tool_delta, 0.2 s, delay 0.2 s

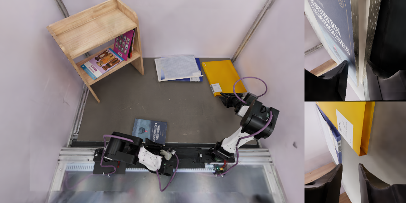R 453 886 528, -12 51 85, 6 86 -51, 26. L -46 926 231, -1 57 82, -8 82 -57, 27. Camera 938, -2 88 48, 100 2 0

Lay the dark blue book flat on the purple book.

R500500500500500500501 L504471480525500493487
